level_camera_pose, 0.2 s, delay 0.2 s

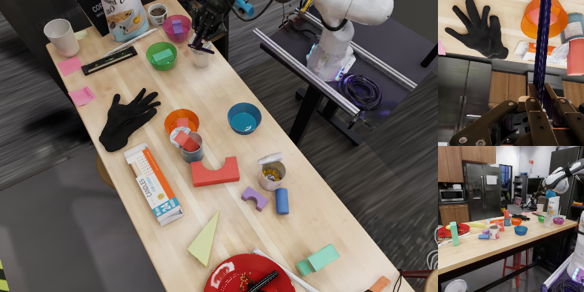R -66 698 691, -52 69 -51, 70 0 -71, 12. Camera 976, 0 89 45, 100 0 0
R483675423448569449570500429012

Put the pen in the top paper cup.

R481669438446557438575500434000
